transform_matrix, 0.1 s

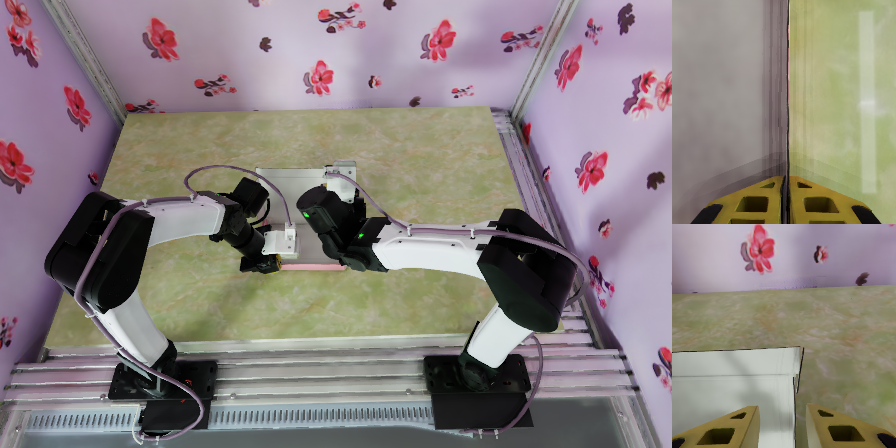R 339 -46 189, 94 -3 -33, -3 -100 0, 21. L 245 98 22, -4 -42 -91, -100 3 3, 1. Camera -181 -34 848, 54 0 -84, -2 -100 -1
right matrix: 0.329 -0.027 0.944 0.339 -0.007 -1.000 -0.026 -0.046 0.944 0.002 -0.329 0.189; gripper: 0.021
left matrix: -0.010 -0.999 -0.041 0.245 -0.907 0.027 -0.420 0.098 0.421 0.033 -0.907 0.022; gripper: 0.001

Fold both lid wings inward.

right matrix: 0.323 -0.064 0.944 0.332 -0.001 -0.998 -0.068 -0.059 0.946 0.021 -0.323 0.188; gripper: 0.022
left matrix: -0.007 -0.999 -0.043 0.244 -0.912 0.024 -0.410 0.101 0.411 0.036 -0.911 0.021; gripper: 0.000
